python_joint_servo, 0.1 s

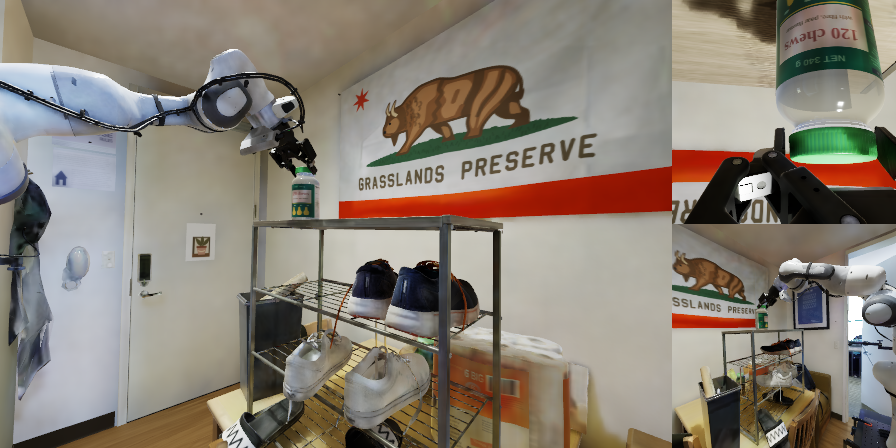R joints 80 24 -89 -74 36 124 -18, 712 161 773, 75 14 -64, -20 98 -2, 69. Camera 257 -506 601, 66 75 3, 75 -66 2
arm.servo_j([1.404, 0.412, -1.553, -1.285, 0.636, 2.170, -0.309])
arm.gripper.move(0.069)

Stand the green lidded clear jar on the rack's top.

arm.servo_j([1.407, 0.419, -1.559, -1.284, 0.631, 2.175, -0.303])
arm.gripper.move(0.086)
